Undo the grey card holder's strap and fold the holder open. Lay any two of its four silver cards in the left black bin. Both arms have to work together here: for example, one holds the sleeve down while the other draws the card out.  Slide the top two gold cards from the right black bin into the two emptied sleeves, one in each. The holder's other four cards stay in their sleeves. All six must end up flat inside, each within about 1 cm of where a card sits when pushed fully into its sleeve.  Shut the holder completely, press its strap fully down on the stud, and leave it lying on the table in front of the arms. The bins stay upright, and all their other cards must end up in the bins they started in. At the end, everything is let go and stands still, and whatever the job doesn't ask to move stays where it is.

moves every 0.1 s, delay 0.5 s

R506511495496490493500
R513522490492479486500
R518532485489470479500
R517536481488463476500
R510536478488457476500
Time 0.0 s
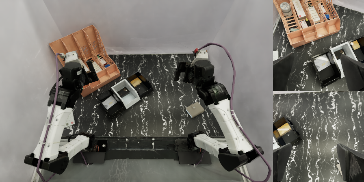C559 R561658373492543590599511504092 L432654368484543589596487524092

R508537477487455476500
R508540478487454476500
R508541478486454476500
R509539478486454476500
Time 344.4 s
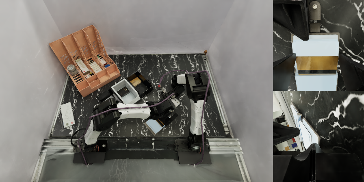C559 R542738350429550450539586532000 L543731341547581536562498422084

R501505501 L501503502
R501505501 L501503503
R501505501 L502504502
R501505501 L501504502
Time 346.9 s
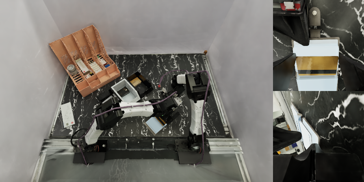C559 R542738350429550450539586532000 L546731342545583533561499421084

R501505501 L496503497498500503500
R501505501 L497502499
R501505501 L498501499
R501505501 L499501500
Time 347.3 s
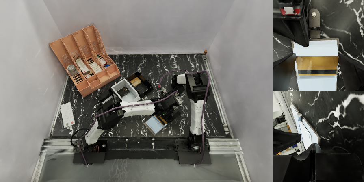C559 R542738350429550450539586532000 L545731342543585531561499421084

R501505501
R501505501
R501505501
R501505501
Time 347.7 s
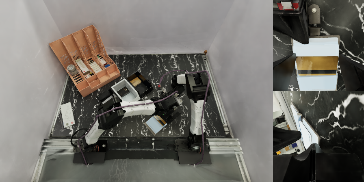C559 R542738350429550450539586532000 L545732342541586530561499420084

R501505501
R501505501
R501505501
R501505501
R501505501
R501505501
R501505501
R501505501 L499500500
R501505501 L499500500500499499500
R501505501 L498500499
R501505501 L498501499500498499500
R501505501 L497501499
R501505501 L496501499500497500500
R501505501 L497501499
R501505501 L497501498
R501505501 L497501498
R501505501 L497501499
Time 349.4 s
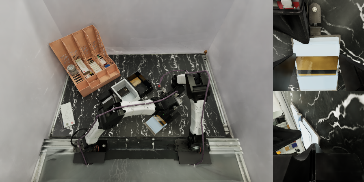C559 R542738350429550450539586532000 L544732342540586530561499421084

R501505501 L497501499
R501505501 L497501499
R501505501 L498499499
R501505501 L499498500
